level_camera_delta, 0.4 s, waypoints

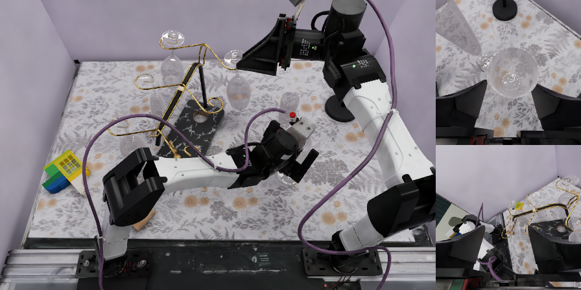R 46 488 509, -98 3 20, 18 54 82, 91. L 183 799 454, 61 49 63, 71 1 -70, 91. Camera 940, -2 85 52, 100 2 0

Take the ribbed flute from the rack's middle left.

R500500500500500500501 L440411453449493482501
